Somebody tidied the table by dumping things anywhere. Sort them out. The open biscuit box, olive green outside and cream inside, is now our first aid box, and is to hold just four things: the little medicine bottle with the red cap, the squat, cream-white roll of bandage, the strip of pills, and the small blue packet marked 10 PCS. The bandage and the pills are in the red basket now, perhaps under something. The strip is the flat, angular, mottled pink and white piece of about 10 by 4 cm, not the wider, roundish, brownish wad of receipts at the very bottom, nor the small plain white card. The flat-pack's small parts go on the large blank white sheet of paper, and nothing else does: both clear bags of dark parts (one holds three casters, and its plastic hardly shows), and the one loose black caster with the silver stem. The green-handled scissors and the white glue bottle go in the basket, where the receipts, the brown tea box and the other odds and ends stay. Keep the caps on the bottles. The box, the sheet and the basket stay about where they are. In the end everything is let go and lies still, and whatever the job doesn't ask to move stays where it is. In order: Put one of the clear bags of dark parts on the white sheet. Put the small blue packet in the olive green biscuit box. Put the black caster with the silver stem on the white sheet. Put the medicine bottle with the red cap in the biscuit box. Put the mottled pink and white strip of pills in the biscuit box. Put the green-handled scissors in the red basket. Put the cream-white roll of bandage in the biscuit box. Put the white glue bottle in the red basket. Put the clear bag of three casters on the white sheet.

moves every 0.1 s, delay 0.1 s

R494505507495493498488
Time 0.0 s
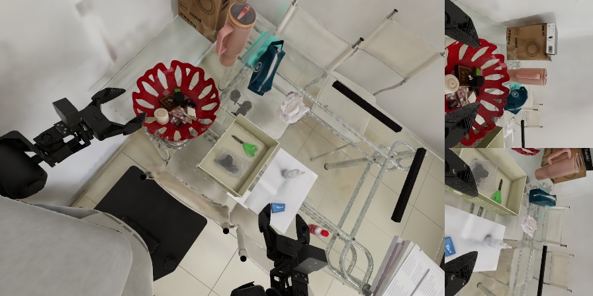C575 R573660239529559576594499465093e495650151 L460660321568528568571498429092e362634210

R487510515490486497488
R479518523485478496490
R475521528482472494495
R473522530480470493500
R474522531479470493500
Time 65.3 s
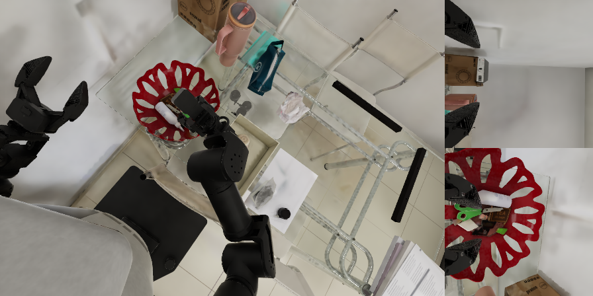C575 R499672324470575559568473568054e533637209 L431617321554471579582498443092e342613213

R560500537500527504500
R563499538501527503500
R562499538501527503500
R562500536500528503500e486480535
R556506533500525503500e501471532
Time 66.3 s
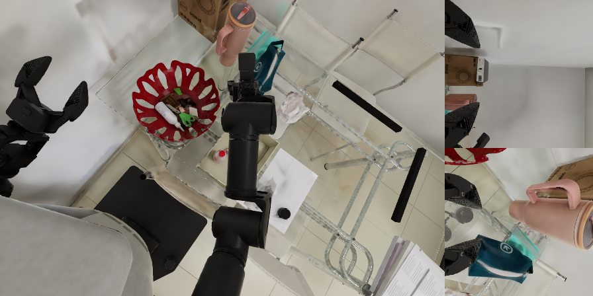C575 R547679354514572568598479502054e526624230 L431617321554471579582498443092e342613213

Re503498500
hold
R503501500
R502501500
hold
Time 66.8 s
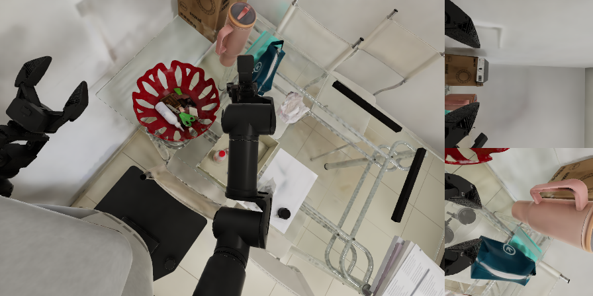C575 R547681354514573567598479502054e526624230 L431617321554471579582498443092e342613213

hold
hold
hold
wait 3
R500514499500500500505
R500527498500500500505
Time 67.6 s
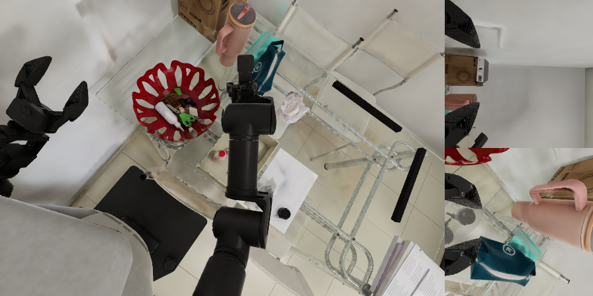C575 R547681354514572568598479502054e526624230 L431617321554471579582498443092e342613213

R498543495
R497547496
R498541496
R501532496
R501523499
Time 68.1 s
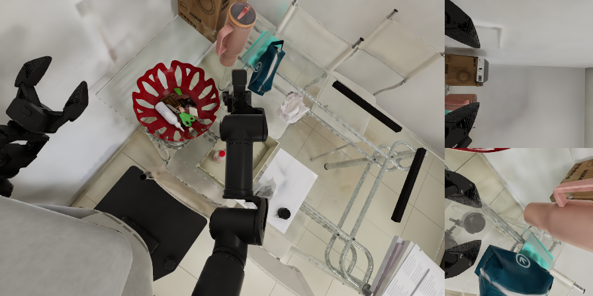C575 R546700353513572568598480502058e524625231 L431617321554471579582498443092e342613213

R501521499
R502512499
R505504498498499497500
hold
hold
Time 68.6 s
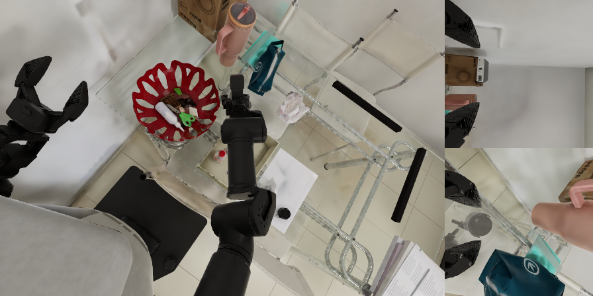C575 R546706353514573567598480502058e525620234 L431617321554471579582498443092e342613213

hold
hold
R498499500500500501460
R498499501500500501460
R499499501500500500460
